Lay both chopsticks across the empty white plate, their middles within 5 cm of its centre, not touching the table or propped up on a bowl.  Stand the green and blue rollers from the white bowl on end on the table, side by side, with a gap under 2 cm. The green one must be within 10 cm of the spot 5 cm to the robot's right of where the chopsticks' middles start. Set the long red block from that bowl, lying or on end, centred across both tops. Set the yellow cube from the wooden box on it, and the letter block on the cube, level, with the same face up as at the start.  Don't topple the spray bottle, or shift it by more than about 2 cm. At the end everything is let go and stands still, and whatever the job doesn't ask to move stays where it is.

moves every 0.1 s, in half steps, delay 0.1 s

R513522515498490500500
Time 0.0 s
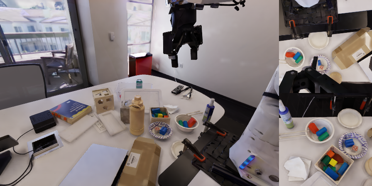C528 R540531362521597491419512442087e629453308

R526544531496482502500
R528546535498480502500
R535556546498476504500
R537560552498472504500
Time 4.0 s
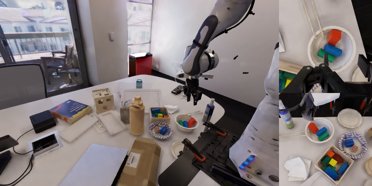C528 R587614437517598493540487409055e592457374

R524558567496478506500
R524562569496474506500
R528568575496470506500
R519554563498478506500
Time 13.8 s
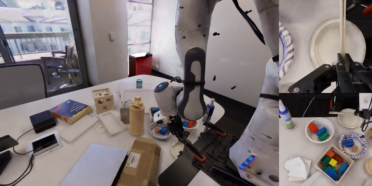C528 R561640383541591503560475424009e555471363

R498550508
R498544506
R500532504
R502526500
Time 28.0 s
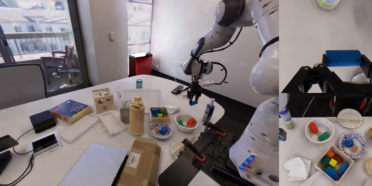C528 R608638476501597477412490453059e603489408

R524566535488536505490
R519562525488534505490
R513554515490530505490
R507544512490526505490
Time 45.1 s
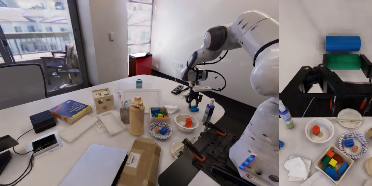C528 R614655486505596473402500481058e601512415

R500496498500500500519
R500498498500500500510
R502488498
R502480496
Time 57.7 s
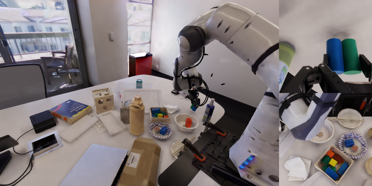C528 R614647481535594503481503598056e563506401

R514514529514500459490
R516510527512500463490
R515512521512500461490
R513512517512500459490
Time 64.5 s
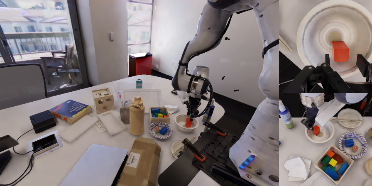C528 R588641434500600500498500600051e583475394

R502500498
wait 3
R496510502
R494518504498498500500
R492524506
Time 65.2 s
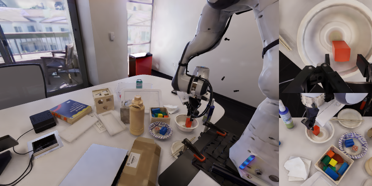C528 R588641434500600500498500600051e583476394

R494526508
R496528506
R498526504
R500524504
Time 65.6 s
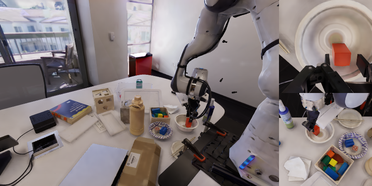C528 R587644434500600500497500600051e583478396

R502522502
R502516500
R502512500
R500508500
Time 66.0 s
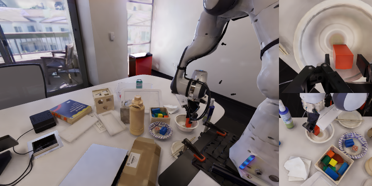C528 R588647434500600500497500600051e584480398

R500504502
R498502502
R498502504
hold
hold
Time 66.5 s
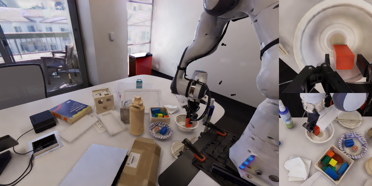C528 R588647434500600500497500600051e584481399

hold
hold
hold
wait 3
R500500500500500500460
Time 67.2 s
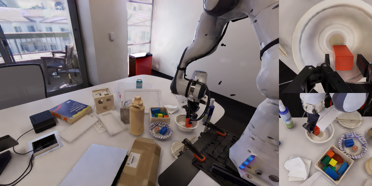C528 R588648434500600500497500600051e584481399

R500498498500500500460
R500498498500500500460
R500498498500500500464
R500498498500500500471
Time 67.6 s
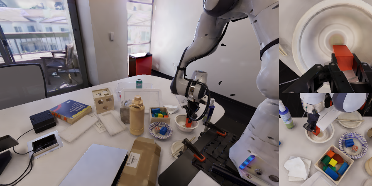C528 R588648434500600500497500600029e584481399

R500498498500500500471
R502490498500500500471
R502482496
R502470494
R504458494
R506438494
R508420492
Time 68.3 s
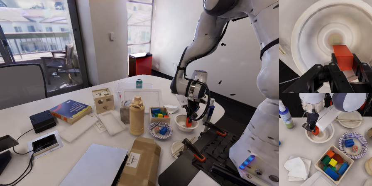C528 R588646435501600501497499600029e583480398

R510400503496498504490
R515386513496496506490
R524380543496494506490
R533380562494492508490
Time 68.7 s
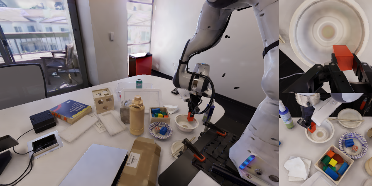C528 R591636439501600502494498600029e582473391

R538402570494492508490
R538426572494494506490
R536446572494494506490
R525468553494496502490
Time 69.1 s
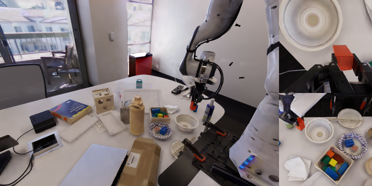C528 R597622451498600502489498599029e585466385

R529480556494494502490
R536488564494492502490
R544492576492490502490
R541498562492492500490
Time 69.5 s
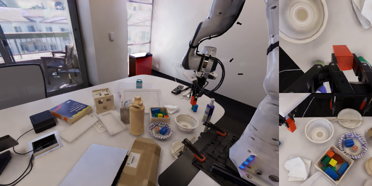C528 R600618461495600502487497599029e588466386

R546508566492492500490
R546518568494490500490
R548524573494490500490
R548534569494492500490
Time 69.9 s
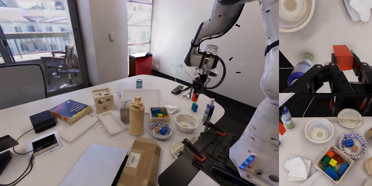C528 R606618471494600501484498599029e590470391

R541538562494494500490
R531540550494496500490
R522536541494498500490
R514528529494498500490
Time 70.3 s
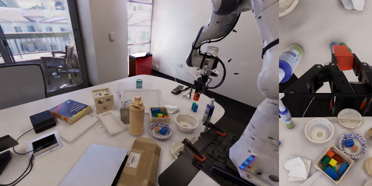C528 R612622480494600501481498598029e592476398

R509524522
R507522514
R507520510
R508520508
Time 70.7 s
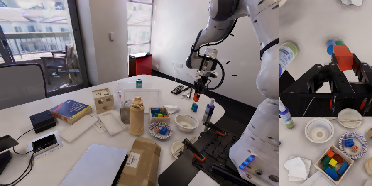C528 R614626483494600501481498598029e592481401

R508518508
R508518508
R506516508
R502512506
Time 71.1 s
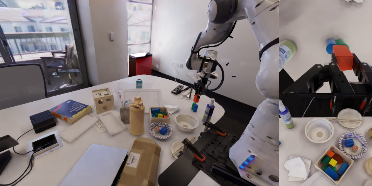C528 R615628484495600500481499598029e593483403

R500508504
R498504502
hold
hold
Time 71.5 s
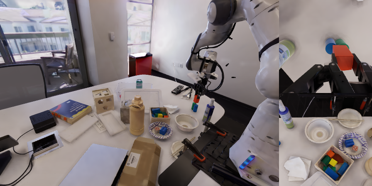C528 R616630484494600500480499598029e593484403

hold
hold
hold
hold
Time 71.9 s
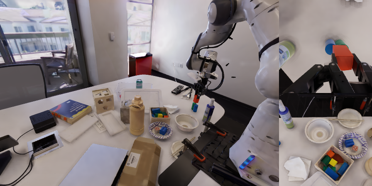C528 R615630485493600499481500598029e594484404

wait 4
R504500502500506494490
R506504504499512488490
R506510504499512488490
R506514504499508490490
R506518506502504492490
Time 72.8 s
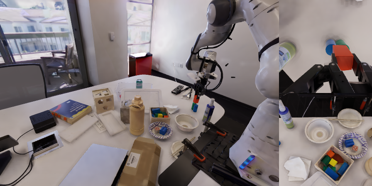C528 R615630484494600498484501599029e593485404

R510518505502504492490
R510516507502504492490
R510514507504504494490
R510510507504504494490
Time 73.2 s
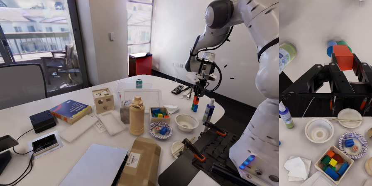C528 R615633484495600497484502599029e592487405

R508506508504504494490
R506502508504504494490
R506500508504504494490
R506498508504504496490
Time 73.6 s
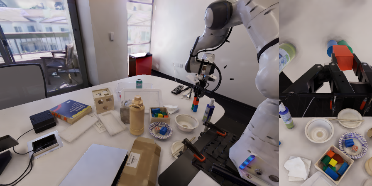C528 R615634484496600497484503599029e592488405

R506498508504504496490
R506500506504504496490
R504500502
hold
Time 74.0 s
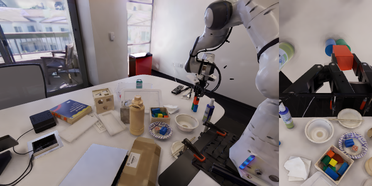C528 R616634485497600498485501599029e592488405

hold
hold
R502498496
R502498496
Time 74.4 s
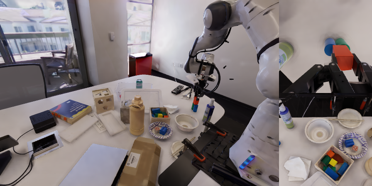C528 R616634485498600499486501599029e591488405

R500498496
R500500496
R498500496
R498498496
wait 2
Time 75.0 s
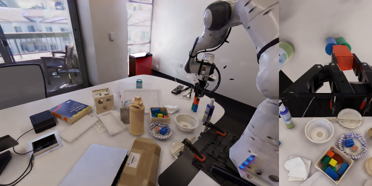C528 R616634485498600499486501599029e591488405

R498498500
R498498500
R496496500500500500523
R496496500500500500523
R498496500500500500523
R498496500500500500514
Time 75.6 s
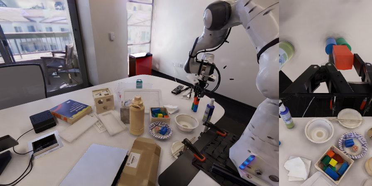C528 R616634485498600499486501599043e591488405

R500484498
R502472496
R495464490
R489458483
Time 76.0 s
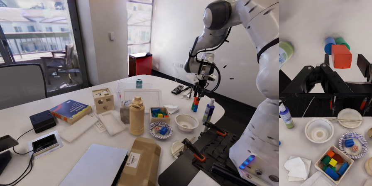C528 R616633485499600499486500599052e590487405

R468460466
R451462451
R434466437496500502500
R426468434498500504500
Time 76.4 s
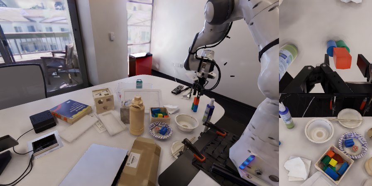C528 R612628482498600499486500599052e589482401

R433470440
R431472444500502506500
R427474448500504508500
R421476448501504512500
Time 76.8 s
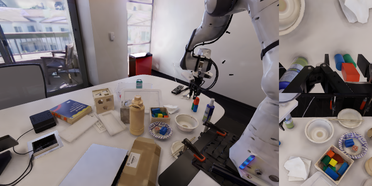C528 R601624474496600499485501599052e585476395

R415480451501504512500
R411484451501502514500
R411486453503502514500
R411492453503502514492
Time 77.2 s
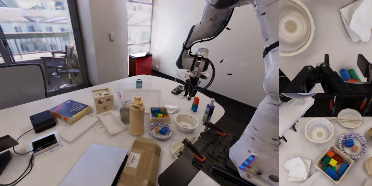C528 R588622467490600499486500599052e584472391

R411498455503502512492
R413502455501502512495
R412510461501502512500
R412516467503502514500
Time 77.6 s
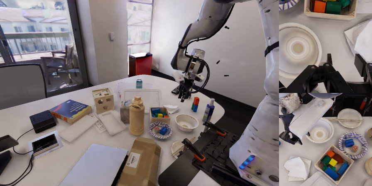C528 R575623460484599500488499599044e582469388

R414522473503500512500
R417532479503498510500
R421542484502498506500
R423554490
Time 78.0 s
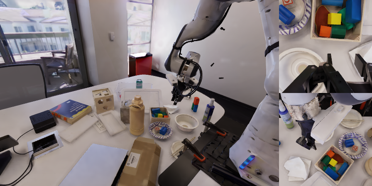C528 R561625454479598501490497599044e580470387

R430566498
R436570505
R445568515
R453562519
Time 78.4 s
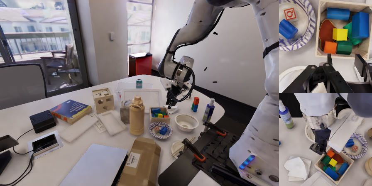C528 R552631450478598501489497599044e576473389

R465548522
R471544520
R475540519
R475538517
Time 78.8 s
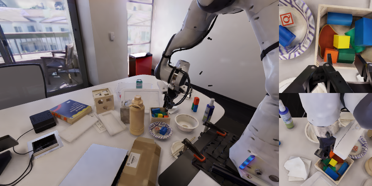C528 R548637450479598501489497599044e573478391

R477536515
R477536515
R479536513
R479536515
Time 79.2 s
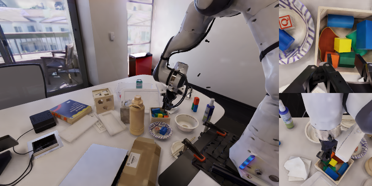C528 R547639450479598501489497599044e572480392

R481532515
R485526517
R487522517
R487518519
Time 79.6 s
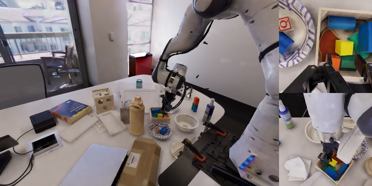C528 R546641450479598501489497599044e571482393

R487516517
R487516517
R491516515
R495514510
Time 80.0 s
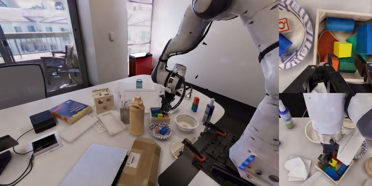C528 R544642451479598501489497599044e571483394

R498508508
R500502504
hold
R500496498
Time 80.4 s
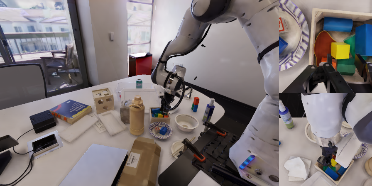C528 R544644452478598501489496599044e571485396

R500494496
R500496496
R502496496
R502496496
R502496496
R502496496
R502496496
R500502498
R498510500498500498500
R496516500
R496522500
R494528500
R492532502
R490532505
R490532509
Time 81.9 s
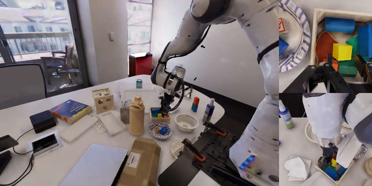C528 R544646451478598500489497599044e571486396

R490530509
R493530510
R492528508
R494526508
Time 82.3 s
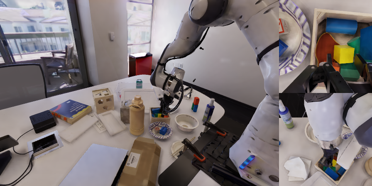C528 R543648451478598500488497599044e570488397

R496524508
R496520508
R496518508
R496516508
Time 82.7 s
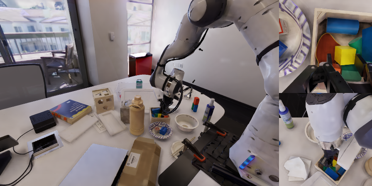C528 R543649451479598500489498599044e570489397

R497514510
R498512508
R498510506
R500506504
